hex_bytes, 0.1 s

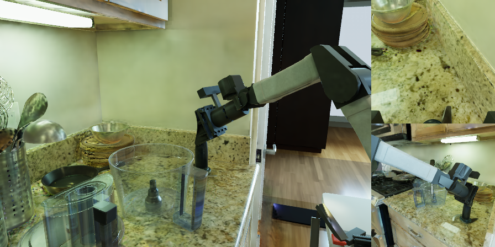R 51 272 869, -69 51 51, 60 1 80, 35. Camera 378, 0 24 97, 100 0 0

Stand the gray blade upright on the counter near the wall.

800800800800800800FFF
